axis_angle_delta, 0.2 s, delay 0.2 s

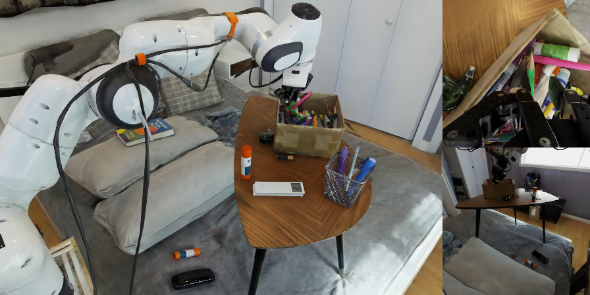R 840 75 117, 33 31 -89, 94 -13 30, 23. Camera 131 -523 575, 47 66 -58, 81 -59 -2

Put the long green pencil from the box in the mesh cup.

position: 0.0 -0.1 -1.9; rotation: 0.82 -0.02 0.57 2.5; gripper: 2.2
